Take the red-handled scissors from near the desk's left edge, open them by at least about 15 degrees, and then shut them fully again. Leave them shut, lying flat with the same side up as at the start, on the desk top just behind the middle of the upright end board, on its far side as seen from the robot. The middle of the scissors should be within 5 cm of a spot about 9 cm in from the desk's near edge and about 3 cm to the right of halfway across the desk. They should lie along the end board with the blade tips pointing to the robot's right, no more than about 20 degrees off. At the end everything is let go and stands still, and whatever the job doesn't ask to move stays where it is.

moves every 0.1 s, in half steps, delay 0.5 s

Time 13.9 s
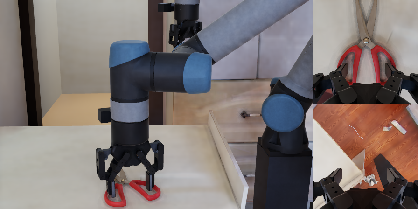C515 R520557575500600501563499578085 L484607447500600500593500537071

L500488500500498500491
L500486500500500500483
L498486500500500500483
L498486500500500500482
L496486500500500502484
L496486500500500502480
L496488500500500502482
L496488500500500502478
L496490500500500502480
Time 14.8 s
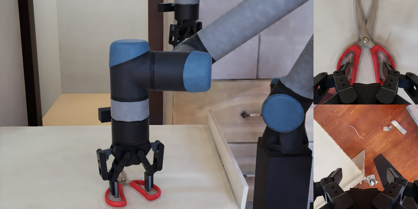C515 R520557575500600501563499578085 L485607447501600500593499538058

L496490500500500502477
L498490500500500502478
L498490500500500500472
L498492500500500500472
L500486500500500500472
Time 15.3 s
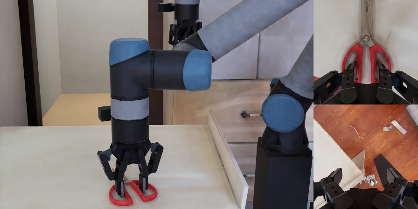C515 R520557575500600501563499578085 L485606447501600500593499538036

L500480500
L502472504
L505466507
L509464511
L510466515
